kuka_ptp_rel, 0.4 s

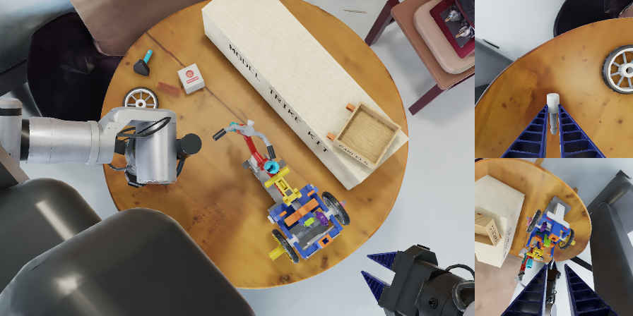R joints -47 -68 60 -90 -110 58 -14, 319 -194 276, -7 48 -87, -87 -45 -18, 27. L joints -7 27 -41 -85 15 80 -72, 154 250 44, -15 25 -96, 86 51 0, 16. Camera 166 -33 1312, 11 12 -99, 74 -67 0

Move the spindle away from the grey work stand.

R: GRIP(27.1)
L: PTP_REL {A1 -1.35, A2 -1.05, A3 0.16, A4 4.79, A5 1.57, A6 -2.48, A7 1.93}
L: GRIP(0.0)
